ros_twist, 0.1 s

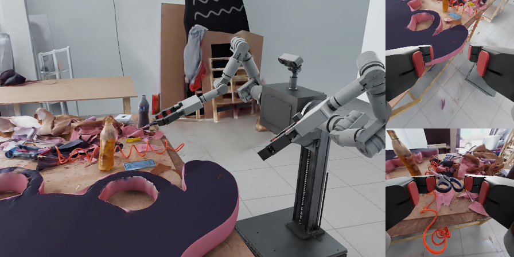R 713 -439 163, 90 -19 -40, -22 -97 -5, 54. L 521 451 306, 38 -59 -71, -84 -54 0, 106. Base. Head 0 36. Camera 1256 1462 831, -36 -87 -34, -93 38 0

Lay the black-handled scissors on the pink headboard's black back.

right_twist: {linear: {x: -0.010, y: 0.257, z: 0.009}, angular: {x: -0.04, y: 0.02, z: 0.62}}
right_gripper: {position: 0.043}
left_twist: {linear: {x: 0.000, y: 0.000, z: 0.000}, angular: {x: 0.00, y: 0.00, z: 0.00}}
left_gripper: {position: 0.106}
cmd_vel: {linear: {x: 0.000, y: 0.000}, angular: {z: 0.00}}
head: {pan: 0.00, tilt: 0.00}
